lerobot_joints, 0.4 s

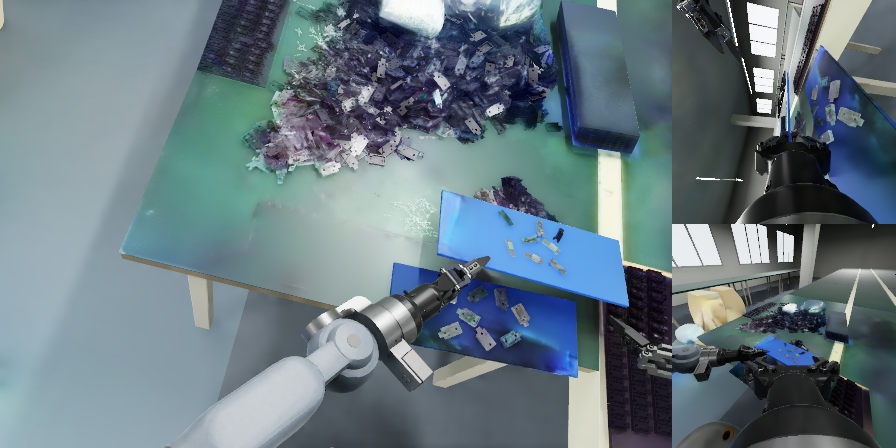R joints -25 -33 -64 139 70 22 9, 304 -345 227, 79 22 -57, 27 -96 1, 103. L joints 43 -70 35 -84 60 -4 -8, 422 -217 74, 50 -86 -13, -15 6 -99, 7. Camera 149 198 853, 39 -21 -90, -8 -98 19
{"right_j1.pos": -25.2, "right_j2.pos": -33.0, "right_j3.pos": -63.9, "right_j4.pos": 138.5, "right_j5.pos": 70.4, "right_j6.pos": 22.2, "right_j7.pos": 8.6, "right_grip.pos": 100, "left_j1.pos": 42.7, "left_j2.pos": -70.1, "left_j3.pos": 34.5, "left_j4.pos": -83.9, "left_j5.pos": 60.4, "left_j6.pos": -3.6, "left_j7.pos": -8.0, "left_grip.pos": 7}

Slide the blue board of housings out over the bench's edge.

{"right_j1.pos": -25.2, "right_j2.pos": -33.0, "right_j3.pos": -63.9, "right_j4.pos": 138.5, "right_j5.pos": 70.4, "right_j6.pos": 22.2, "right_j7.pos": 8.6, "right_grip.pos": 100, "left_j1.pos": 40.4, "left_j2.pos": -70.4, "left_j3.pos": 31.5, "left_j4.pos": -90.0, "left_j5.pos": 49.5, "left_j6.pos": -2.8, "left_j7.pos": 10.0, "left_grip.pos": 0}
